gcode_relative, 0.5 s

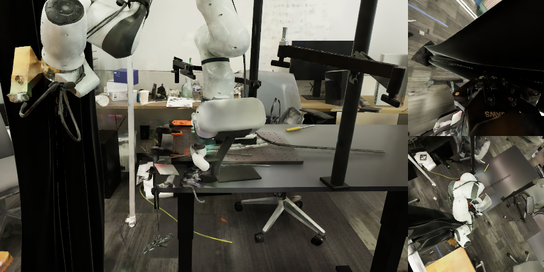R 445 268 216, 37 -57 -73, 17 -73 66, 0. Camera 75 1127 435, -2 -95 -32, -100 2 0

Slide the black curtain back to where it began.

G91 G1 X-2.6 Y-122.8 Z0.7 A-0.4 B-1.1 C-3.9 S0.0
